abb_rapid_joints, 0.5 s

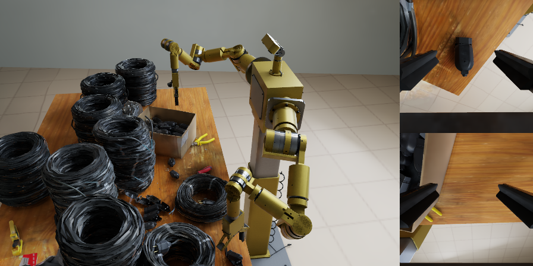R joints -35 37 75 -95 65 135 35, 429 -470 189, -1 -1 -100, -4 -100 1, 91. L joints 87 31 -96 -116 -70 111 17, 249 621 75, -7 -8 -99, -82 -57 10, 91. Camera 492 1559 1326, -9 -82 -56, -99 11 0
T_ROB_R: MoveAbsJ [-34.9,37.0,74.5,-94.9,65.0,135.5,34.9], vmax, fine, tool0;
T_ROB_R: g_MoveTo 91.0;
T_ROB_L: MoveAbsJ [86.9,30.6,-96.1,-115.7,-70.4,111.4,17.2], vmax, fine, tool0;
T_ROB_L: g_MoveTo 90.6;

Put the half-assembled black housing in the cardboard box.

T_ROB_R: MoveAbsJ [-35.0,37.2,74.5,-95.2,65.1,135.6,35.4], vmax, fine, tool0;
T_ROB_L: MoveAbsJ [85.9,32.0,-92.4,-113.9,-67.9,109.6,19.8], vmax, fine, tool0;
T_ROB_L: g_MoveTo 59.9;
